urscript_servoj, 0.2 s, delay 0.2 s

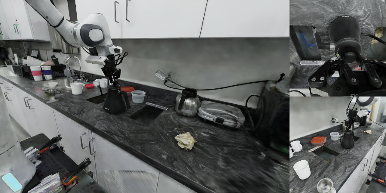R joints -1 -17 3 -144 1 144 0, 503 20 195, 28 1 -96, -1 100 0, 37. Camera 12 -497 362, 81 47 -34, 52 -85 7
servoj([-0.0115, -0.2911, 0.0556, -2.5205, 0.0136, 2.5198, -0.0041])
rq_move(148)

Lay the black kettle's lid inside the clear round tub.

servoj([-0.0194, -0.2779, 0.0460, -2.4824, 0.0165, 2.6477, -0.0278])
rq_move(182)
